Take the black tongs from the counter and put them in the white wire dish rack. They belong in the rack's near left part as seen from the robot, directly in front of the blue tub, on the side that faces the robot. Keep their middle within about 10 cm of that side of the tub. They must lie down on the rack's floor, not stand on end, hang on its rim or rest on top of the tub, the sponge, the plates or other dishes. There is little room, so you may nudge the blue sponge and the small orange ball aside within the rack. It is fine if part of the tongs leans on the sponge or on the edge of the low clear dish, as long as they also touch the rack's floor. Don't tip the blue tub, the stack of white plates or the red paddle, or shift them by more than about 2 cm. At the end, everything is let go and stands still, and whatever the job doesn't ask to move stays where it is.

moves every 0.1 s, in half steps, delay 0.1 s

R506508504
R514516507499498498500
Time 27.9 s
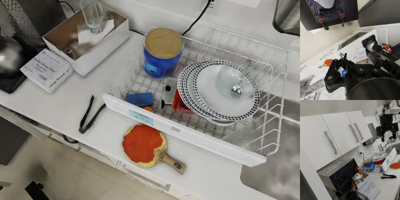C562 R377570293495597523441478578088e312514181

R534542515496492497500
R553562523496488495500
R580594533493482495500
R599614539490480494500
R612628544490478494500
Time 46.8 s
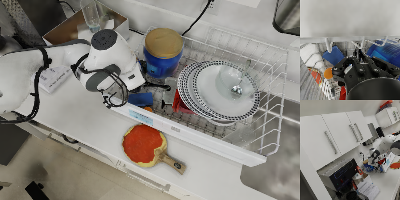C562 R496674363527594522535469588029e393583273

R500498500500498500531
R500498500500498500531
R500498500500498500523
R500498500500498500514
R500498500500498500505
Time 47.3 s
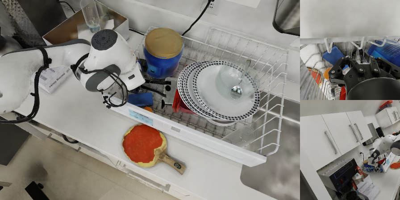C562 R496674364527594522535469588061e393583273

R496488497
R496480495
R488452488
R479428479
R469396468
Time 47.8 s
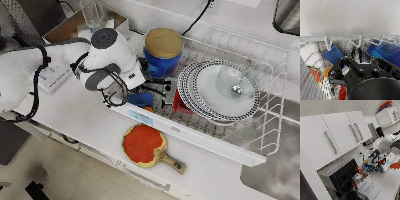C562 R497670363527594523535468588060e392578272

R457376461
R450360451
R447352441
R449366436
R453382434
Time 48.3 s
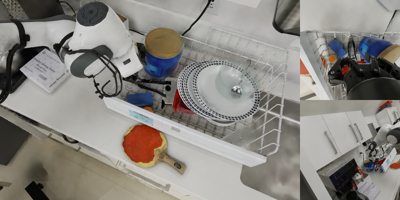C562 R494645361527593525534466588060e388558271

R457420438494500501500
R461448446492500502500
R468476456492500502500
R474492464492500502500
R480500467491500500500
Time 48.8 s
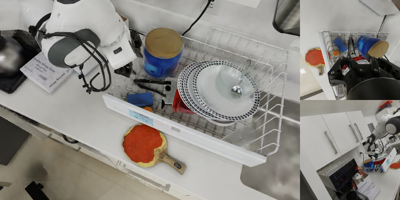C562 R491634356526593526535466588060e384545267

R484500472493500499500
R485498474493500499500
R488496475493500499500
R490494478495500498500
R490498485
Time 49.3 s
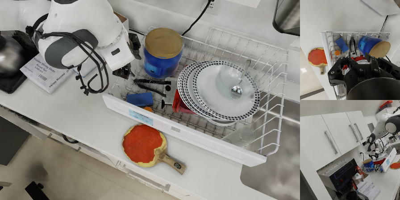C562 R489634354526594523534468588060e383543267

R493502490
R497504495
R502504499
R504504503
R505502506
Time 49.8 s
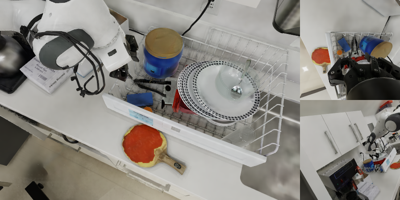C562 R488634352526594522534470589060e382541266

R505500506
R505500506
R505500506
R504500505
R504502505
R504502503
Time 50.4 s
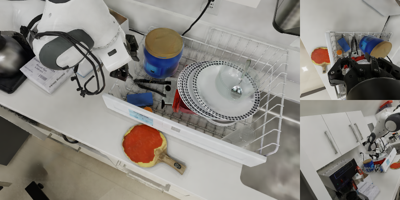C562 R488634352526594522534469589060e382541266

R504502503
R504502503
R504504503
R504504503
R504502503
R502502504
R502500504
R502500504
R502500504
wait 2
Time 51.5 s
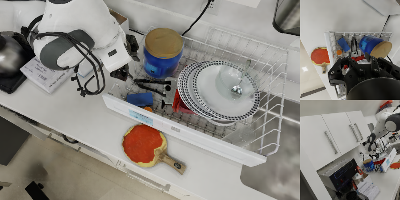C562 R488634353527594523535469589060e382541266

hold
hold
hold
hold
hold
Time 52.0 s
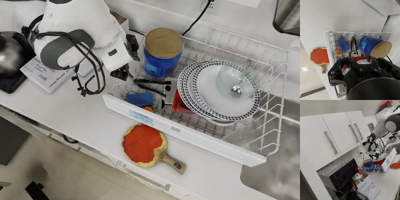C562 R489634353527594523534469589060e382542266

hold
hold
hold
hold
hold
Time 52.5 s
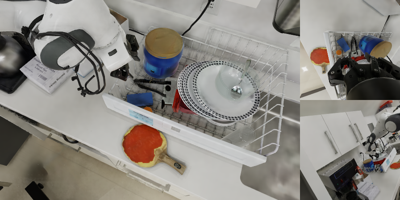C562 R489634353527594523534469589060e382542266

done
